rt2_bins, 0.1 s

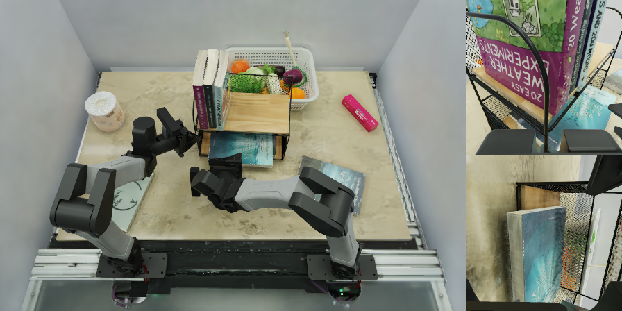R 308 -8 82, 88 -2 -47, 47 0 88, 51. L 377 131 111, 56 -79 -25, -82 -58 2, 2. Camera -154 8 959, 49 0 -87, 1 -100 0

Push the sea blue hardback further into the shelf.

0 128 128 128 128 128 128 82 128 128 128 128 128 128 255
